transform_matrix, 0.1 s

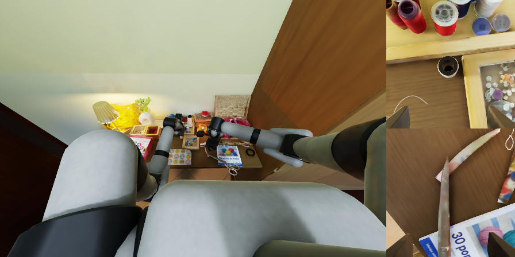R 461 -62 112, 2 1 -100, 90 -43 2, 48. L 580 161 120, 52 -8 -85, -14 -99 1, 49. Base. Camera 64 58 706, 69 0 -73, 2 -100 1
right matrix: 0.433 0.901 0.024 0.461 0.901 -0.434 0.012 -0.062 0.022 0.017 -1.000 0.112; gripper: 0.048
left matrix: 0.843 -0.137 0.520 0.580 -0.113 -0.991 -0.078 0.161 0.526 0.007 -0.850 0.120; gripper: 0.049
base: 0.000 0.000 0.000

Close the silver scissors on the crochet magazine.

right matrix: 0.435 0.900 0.021 0.460 0.900 -0.436 0.012 -0.063 0.020 0.014 -1.000 0.111; gripper: 0.050
left matrix: 0.842 -0.136 0.521 0.580 -0.113 -0.991 -0.077 0.162 0.527 0.006 -0.850 0.121; gripper: 0.050
